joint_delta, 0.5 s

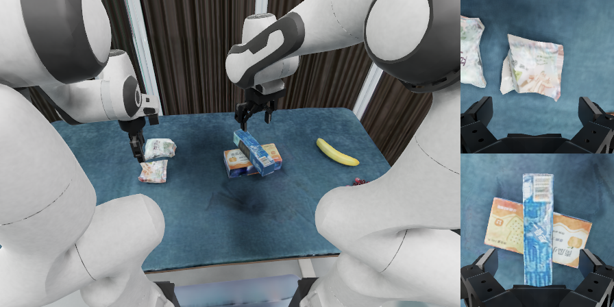R joints -37 5 57 -128 -7 128 133, 485 -77 200, -4 -3 -100, -45 89 -1, 81. L joints 29 -6 -23 -150 -4 145 41, 429 299 142, 0 0 -100, -97 -22 0, 85. Camera -205 21 749, 71 -1 -70, -2 -100 0

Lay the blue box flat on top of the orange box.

R496510502509500498490501 L500500500500500500500499
